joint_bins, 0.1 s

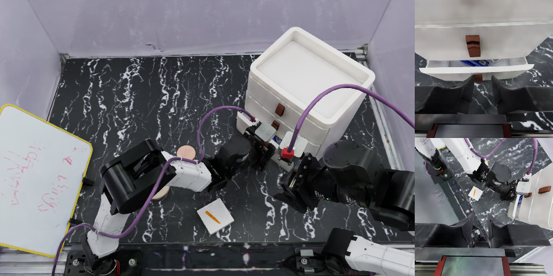R joints 57 41 66 -60 -3 -1, 100 -137 276, 41 70 -58, 86 -50 0, 35. L joints -58 119 61 43 -9 -2, 315 -151 66, 64 -72 -27, -75 -66 0, 44. Camera -180 0 950, 51 2 -86, 0 -100 -3

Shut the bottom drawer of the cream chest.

128 128 128 128 128 128 99 129 131 134 125 128 128 125
